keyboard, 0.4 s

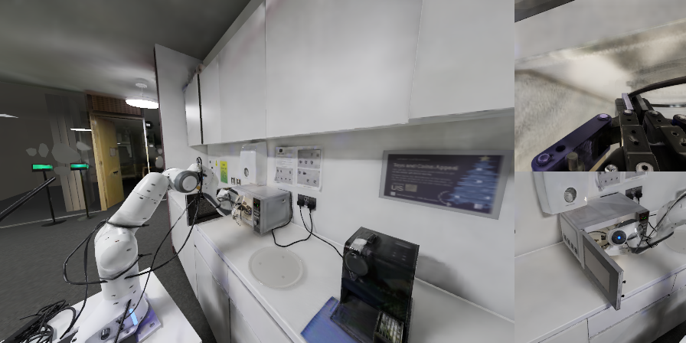R -11 496 1144, 80 56 20, -24 -1 97, 6. Camera 562, 0 14 99, 100 1 0

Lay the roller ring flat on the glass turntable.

> r1 x6
